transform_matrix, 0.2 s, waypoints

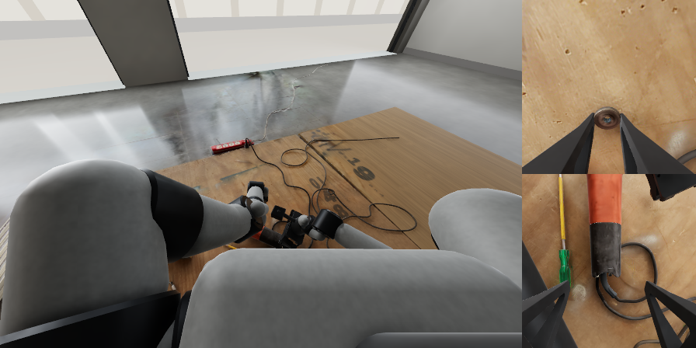R 348 -49 138, 18 37 -91, 90 -43 1, 90. L 527 73 23, 25 -2 -97, -8 -100 0, 29. Base. Camera 60 58 779, 69 -1 -73, 0 -100 2
right matrix: 0.392 0.901 0.185 0.348 0.822 -0.434 0.370 -0.049 0.413 0.007 -0.911 0.138; gripper: 0.090
left matrix: 0.966 -0.077 0.247 0.527 -0.073 -0.997 -0.023 0.073 0.248 0.005 -0.969 0.023; gripper: 0.029
base: 0.000 0.000 0.000

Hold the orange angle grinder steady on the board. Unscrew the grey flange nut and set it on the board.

right matrix: 0.390 0.900 0.194 0.348 0.822 -0.436 0.366 -0.049 0.414 0.017 -0.910 0.138
left matrix: 0.967 -0.084 0.239 0.527 -0.082 -0.996 -0.020 0.073 0.240 0.000 -0.971 0.023; gripper: 0.000
